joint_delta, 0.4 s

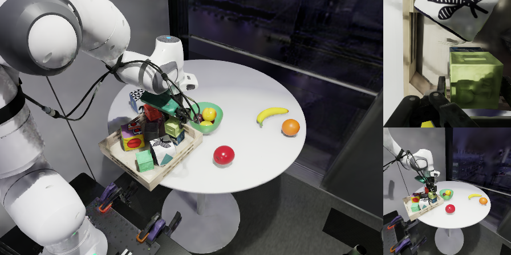R joints -4 4 9 -137 -1 142 5, 499 43 103, 0 0 -100, -4 100 0, 66. Camera -33 -419 773, 58 41 -70, 58 -81 0

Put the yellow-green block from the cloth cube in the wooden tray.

R499402500548521351484501
